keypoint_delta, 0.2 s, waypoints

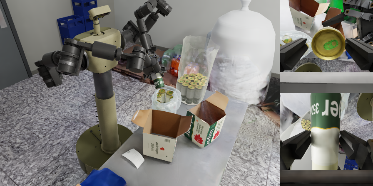R 101 572 1012, 31 72 62, -93 37 3, 56. L 87 534 1053, 29 76 -58, -51 -39 -77, 75. Camera 982, 0 56 83, 100 0 0

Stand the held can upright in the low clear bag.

R500500500486506501514495500 L501502500499500497504502505
